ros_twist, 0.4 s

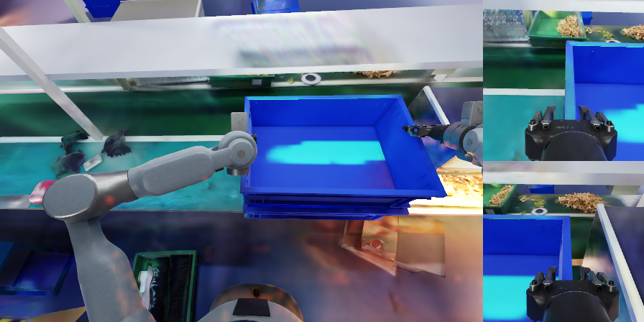R 659 -562 336, 71 -1 -70, -1 -100 1, 45. L 633 34 322, 68 0 -73, 0 -100 0, 46. Camera 136 -12 979, 51 7 -86, 4 -100 -6

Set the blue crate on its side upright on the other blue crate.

right_twist: {linear: {x: -0.050, y: 0.004, z: 0.119}, angular: {x: 0.01, y: -0.19, z: 0.00}}
right_gripper: {position: 0.046}
left_twist: {linear: {x: -0.050, y: 0.007, z: 0.117}, angular: {x: 0.01, y: -0.24, z: -0.01}}
left_gripper: {position: 0.046}
